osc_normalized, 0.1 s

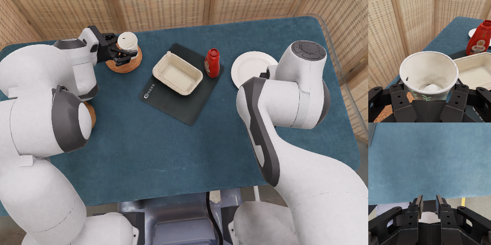R 296 -268 243, -18 1 -98, -3 -100 0, 22. L 654 169 143, 45 -74 -50, -85 -52 0, 62. Camera 51 -2 1077, 30 -2 -95, -5 -100 0

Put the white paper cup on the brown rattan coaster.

[0.000, 0.000, 0.000, 0.000, 0.000, 0.000, 0.47, 0.071, 0.076, -0.073, -0.006, -0.002, 0.013, -0.46]
